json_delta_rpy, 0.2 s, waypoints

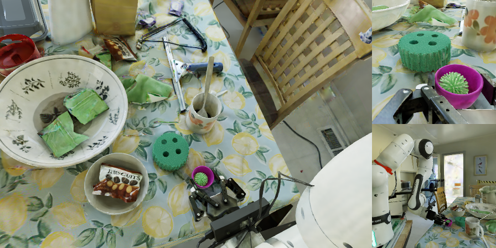R 412 173 25, 89 -33 -31, -35 -94 0, 57. Camera 379 432 720, 22 -43 -88, -69 -70 17

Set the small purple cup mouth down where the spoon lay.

{"arm": {"position": {"x": 0.5, "y": 1.4, "z": 43.3}, "rotation": {"roll": 4.2, "pitch": 3.0, "yaw": 0.7}, "grip": 0.21}}
